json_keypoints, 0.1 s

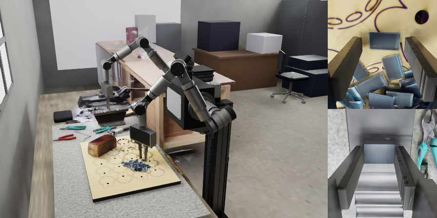R 481 -461 134, 0 1 -100, -6 100 1, 24. L 408 144 36, 0 0 -100, -45 89 -1, 34. Base. Head 0 51. Camera 795 1514 835, -33 -88 -34, -94 35 0
{"right": {"points": [481.7, -461.9, 253.8, 482.5, -482.7, 133.6, 480.0, -439.2, 133.9]}, "left": {"points": [407.3, 144.4, 155.6, 395.5, 167.9, 35.5, 419.8, 119.8, 35.7]}, "base": [0.0, 0.0, 0.000], "head": [0.000, 0.898]}

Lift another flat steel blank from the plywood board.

{"right": {"points": [481.5, -462.0, 251.6, 482.2, -479.6, 131.5, 480.0, -442.5, 131.8]}, "left": {"points": [406.8, 144.6, 153.2, 394.7, 168.3, 33.1, 419.2, 119.9, 33.3]}, "base": [-0.1, -0.1, 0.000], "head": [0.000, 0.897]}
